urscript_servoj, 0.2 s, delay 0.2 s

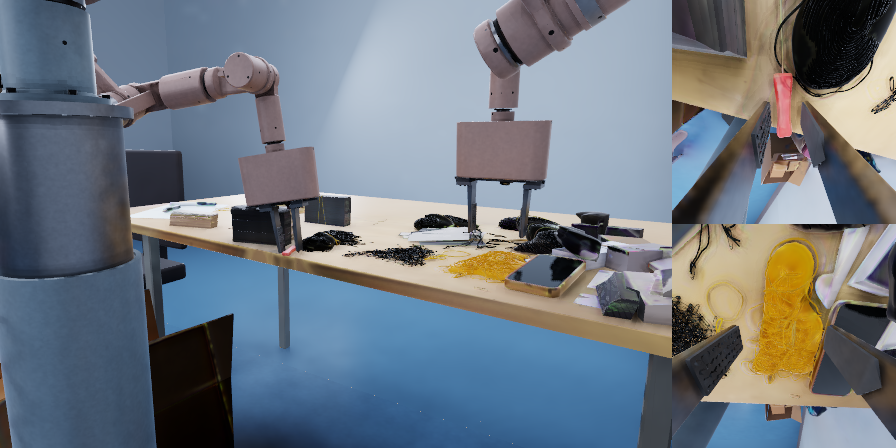R joints -43 69 70 -65 30 103 5, 549 -387 69, 6 1 -100, 6 -100 0, 80. L joints -121 -114 158 -65 -22 88 -96, 388 -37 16, 2 -16 -99, 40 -90 16, 29. Camera -251 -643 216, 78 60 -18, 61 -79 0
servoj([-0.7533, 1.2002, 1.2150, -1.1393, 0.5273, 1.7939, 0.0873]) # right
rq_move(8) # right
servoj([-2.1041, -1.9915, 2.7588, -1.1299, -0.3808, 1.5400, -1.6672]) # left
rq_move(166) # left

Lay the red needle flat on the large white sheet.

rq_move(4) # right
servoj([-2.1016, -1.9888, 2.7590, -1.1344, -0.3798, 1.5431, -1.6676]) # left
rq_move(203) # left
